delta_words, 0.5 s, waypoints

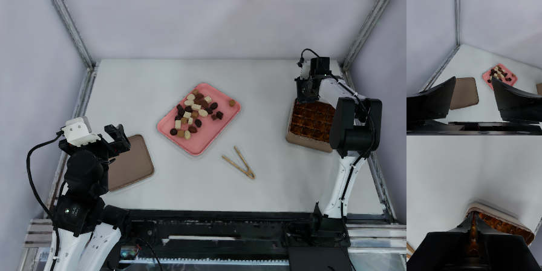R 370 888 683, -6 82 57, 100 0 9, 0. L -283 649 396, -20 7 98, 95 -21 21, 90. Camera 946, -1 86 51, 100 1 0

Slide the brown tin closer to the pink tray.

R left 26 down 1 away 92 tipaway 7 cw 1 tipleft 1 L right 0
